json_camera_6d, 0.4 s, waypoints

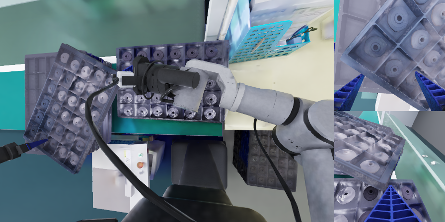R -157 -144 521, -82 -25 51, 6 -93 -35, 0. L -531 129 585, 31 -25 92, 89 -26 -38, 103. Camera 721, -20 1 -98
{"right": {"position": [-0.157, -0.144, 0.521], "rotation": [-0.564, 0.258, -0.785, 0.064, -0.934, -0.353], "gripper": 0.000}, "left": {"position": [-0.531, 0.129, 0.585], "rotation": [-0.328, -0.934, -0.142, 0.891, -0.256, -0.376], "gripper": 0.103}}

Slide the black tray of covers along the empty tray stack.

{"right": {"position": [-0.153, -0.130, 0.520], "rotation": [-0.557, 0.192, -0.808, 0.092, -0.953, -0.290], "gripper": 0.000}, "left": {"position": [-0.535, 0.121, 0.586], "rotation": [-0.288, -0.945, -0.154, 0.899, -0.211, -0.384], "gripper": 0.103}}
